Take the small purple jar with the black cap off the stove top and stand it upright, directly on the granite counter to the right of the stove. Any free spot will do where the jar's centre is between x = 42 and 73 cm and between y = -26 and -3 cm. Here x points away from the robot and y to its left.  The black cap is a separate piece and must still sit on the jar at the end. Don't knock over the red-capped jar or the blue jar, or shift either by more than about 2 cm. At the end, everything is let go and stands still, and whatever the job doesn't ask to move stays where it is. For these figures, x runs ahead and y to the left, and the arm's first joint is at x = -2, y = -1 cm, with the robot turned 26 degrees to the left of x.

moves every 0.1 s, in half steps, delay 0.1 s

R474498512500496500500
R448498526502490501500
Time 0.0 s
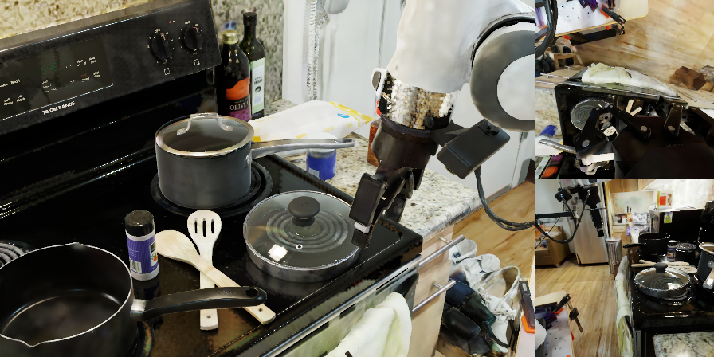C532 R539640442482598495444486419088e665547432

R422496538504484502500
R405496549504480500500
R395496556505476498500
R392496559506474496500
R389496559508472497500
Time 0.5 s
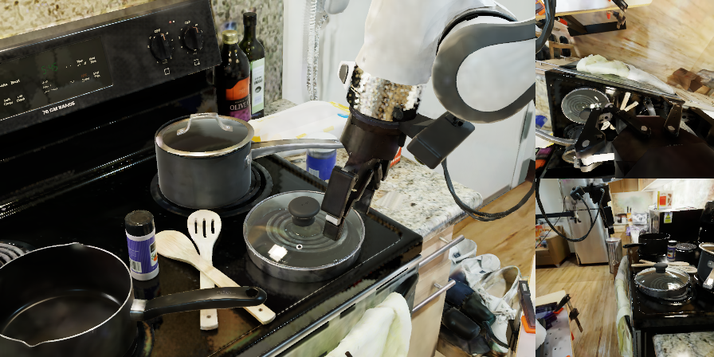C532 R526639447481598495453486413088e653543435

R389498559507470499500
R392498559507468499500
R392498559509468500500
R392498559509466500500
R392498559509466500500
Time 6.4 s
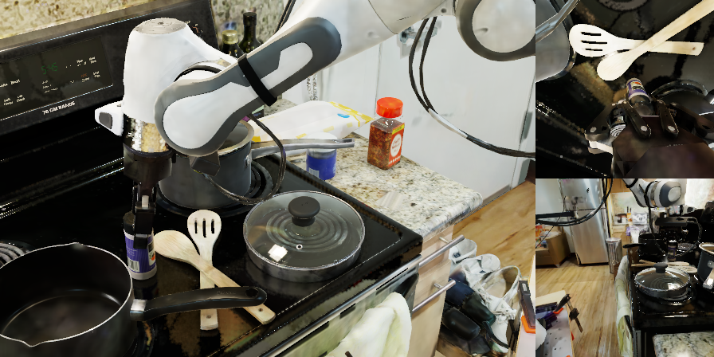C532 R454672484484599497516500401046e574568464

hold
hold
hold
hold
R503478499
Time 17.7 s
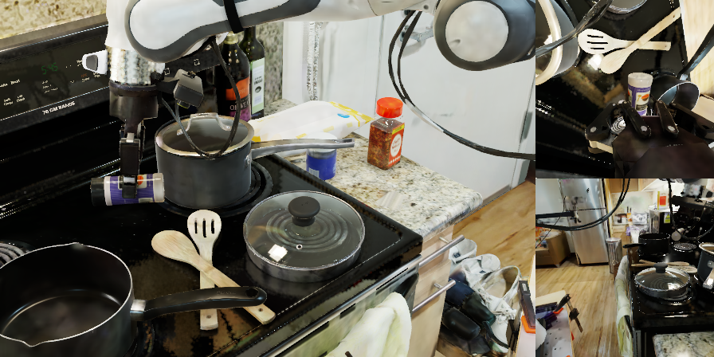C532 R451654490491597476512478403046e573573471

R590460539504504500490
R604458537504506500490
R612462534504506500490
R614468531504506500490
R616476532504506500490
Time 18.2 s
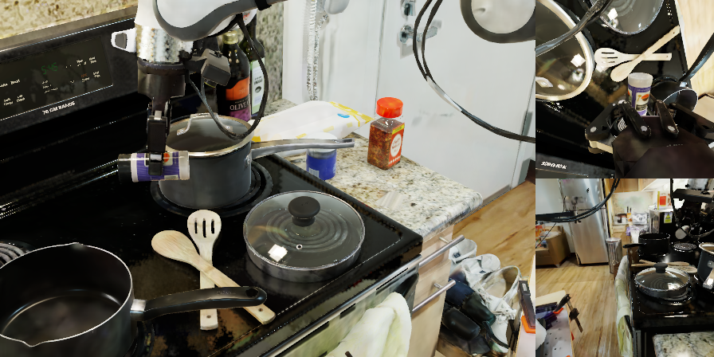C532 R463647499490597479510480402046e581565472

R617482534504508500490
R618486537504508500490
R617490539504510500490
R614492540506510501490
R612494539506510501490
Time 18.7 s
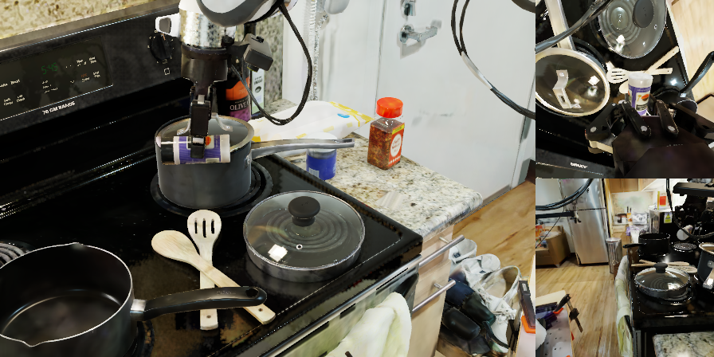C532 R479645508490598483505483402046e592555470

R612496539506510501490
R610496538506510501490
R610496538505510503490
R610494538505510503490
R610494538507510503490
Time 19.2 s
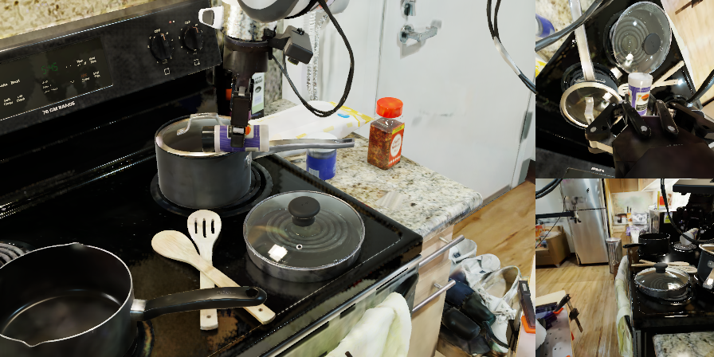C532 R495646518490599487500487401046e601550467

R609494537507510503490
R607494536507510503490
R607494536508508502490
R608494539508508502490
R608494539508508502490
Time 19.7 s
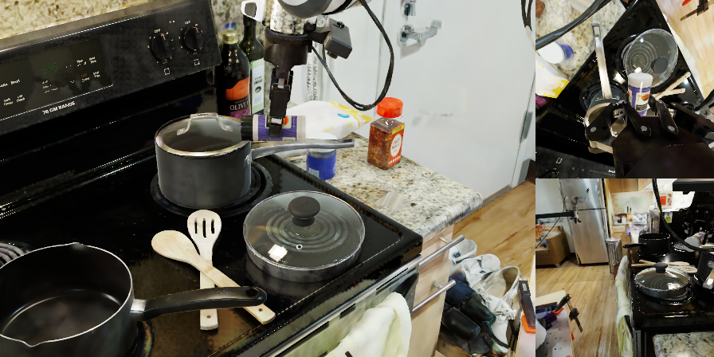C532 R510645527489599491495490401046e609546464

R609496542508508502490
R609496542508508502490
R607496541509508500490
R607496541509508500490
R607496541509508500490
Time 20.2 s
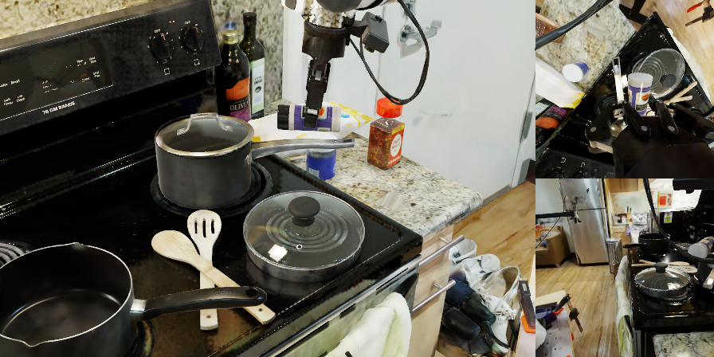C532 R526645536488599494490493401046e616543462

R607498541509506500490
R609500542509506500490
R607504541510506498490
R608508539510506498490
R604512537510504498490
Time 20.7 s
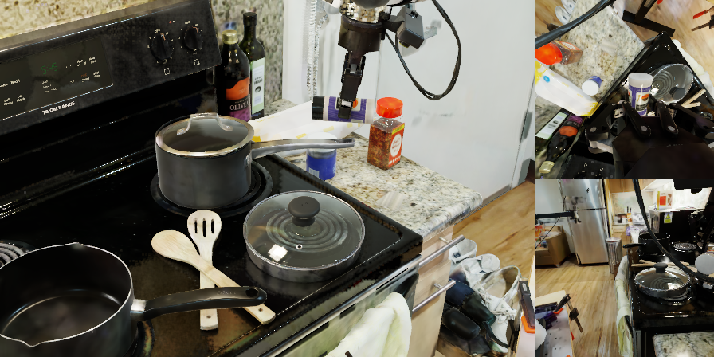C532 R542646546488599498485496401046e621542461

R605516535509504500490
R604522533509504500490
R603526530507504499490
R600532527507502499490
R599538526
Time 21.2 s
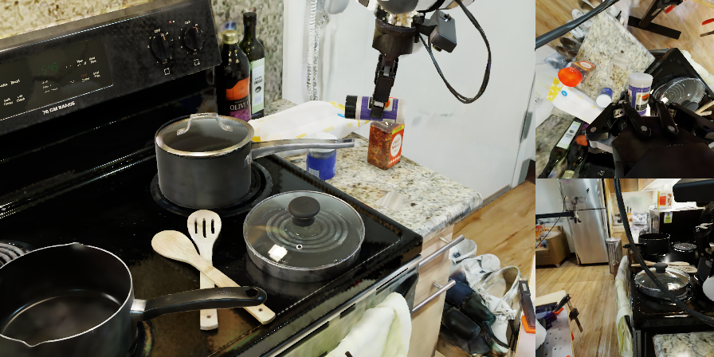C532 R557651554487599501482498402046e624541461

R593544523
R590550521
R582560520
R573570520
R559582515
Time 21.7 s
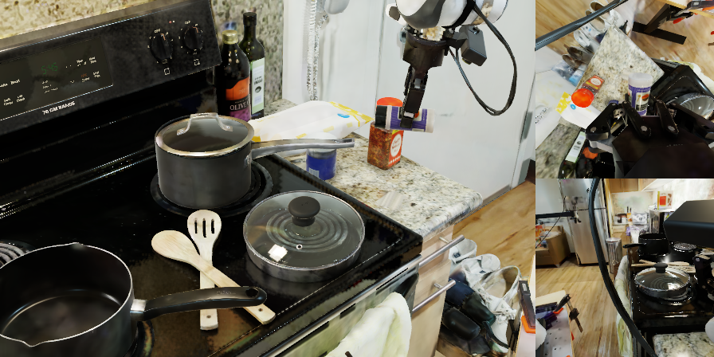C532 R572660560489599502483500402046e624542464

R548588512
R532594507
R523598502
R516598499
R514598498
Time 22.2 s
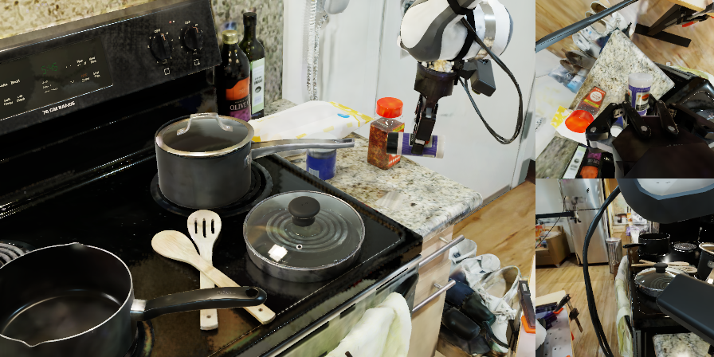C532 R577677562489599502483500401046e619545471

R510568498
R506562496
R504554495
R504548497
R508546497
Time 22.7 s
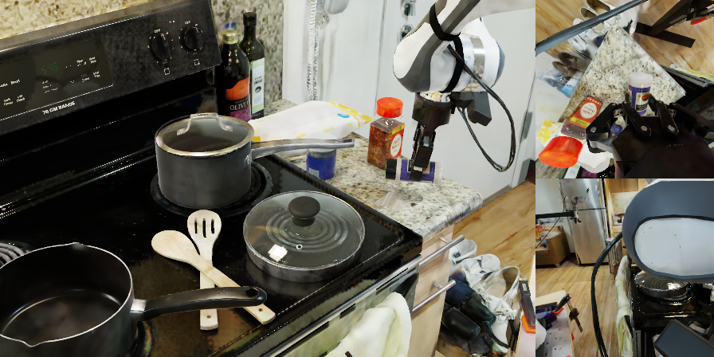C532 R577690561489599502483500401046e614549478

R510540498
R509534500
R509520500
R506516501
R505512503
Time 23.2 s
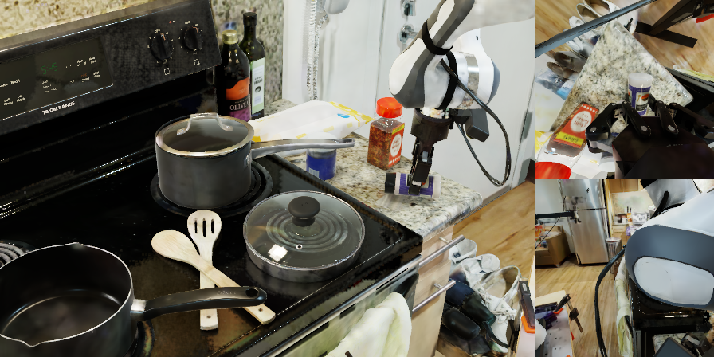C532 R577697561489599502483500401046e611552482

R505508503
R506508501
R506510501
R506512501
R506514501
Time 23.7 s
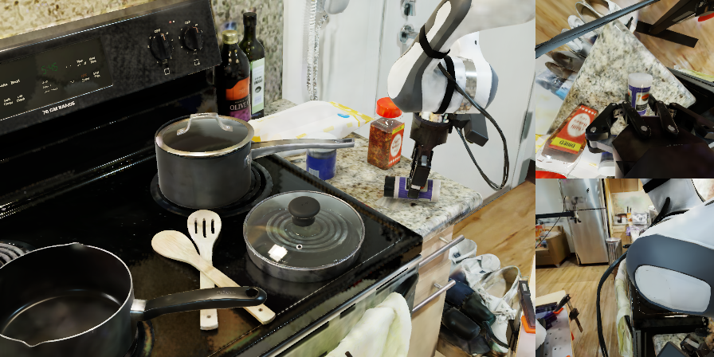C532 R577699561489599502483500401046e611553484

R508510502
R509508500
R509508500
R510508498
R510508498
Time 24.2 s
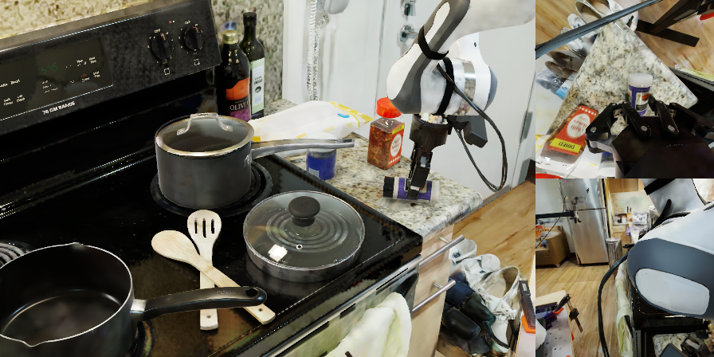C532 R577699561488599503483500401046e610553484

R510508498
R509508495
R507508495
R506508492
R506508492
